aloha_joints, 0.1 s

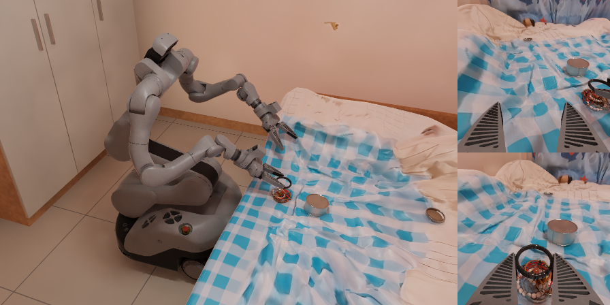R joints -51 -27 -34 -129 48 -47 -46, 540 -22 91, 81 20 -54, 25 -97 0, 70. L joints 66 32 -14 -139 -40 69 -3, 526 228 140, 75 -28 -60, -34 -94 0, 119. Base. Camera 758 -1527 1274, -25 79 -56, 95 30 0
[1.150, 0.564, -0.241, -2.433, -0.696, 1.199, -0.046, 0.99, -0.884, -0.474, -0.597, -2.255, 0.838, -0.819, -0.810, 0.58, 0.000, 0.000, 0.000]

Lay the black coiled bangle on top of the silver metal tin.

[1.150, 0.564, -0.241, -2.433, -0.696, 1.199, -0.046, 0.99, -0.835, -0.446, -0.567, -2.191, 0.817, -0.856, -0.754, 0.56, 0.000, 0.000, 0.000]
